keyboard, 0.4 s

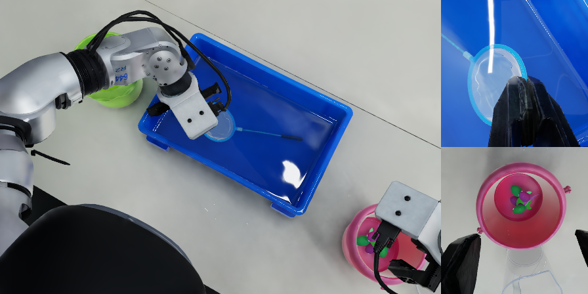R 249 581 20, -10 99 6, 58 1 82, 79. L -32 687 208, 33 87 -37, -86 12 -49, 3. Camera 744, 0 97 24, 100 0 0

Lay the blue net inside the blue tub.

L> d2 f14 s1 l1 z23
